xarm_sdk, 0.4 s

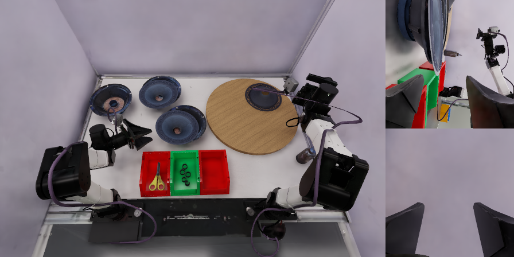R 425 -514 272, 90 -38 -23, 20 -12 97, 70. L 291 194 131, 58 -79 -17, 10 -14 98, 58. Camera -112 10 856, 51 -1 -86, -1 -100 0
right.set_servo_cartesian([425.5, -513.8, 272.0, 103.5, -1.8, 66.8])
right.set_gripper_position(683)
left.set_servo_cartesian([290.7, 194.1, 131.1, 100.0, 0.0, 36.2])
left.set_gripper_position(567)

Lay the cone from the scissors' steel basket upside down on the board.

right.set_servo_cartesian([425.4, -513.8, 272.1, 103.3, -1.9, 66.8])
right.set_gripper_position(688)
left.set_servo_cartesian([286.5, 192.8, 120.4, 99.5, 1.0, 36.7])
left.set_gripper_position(565)
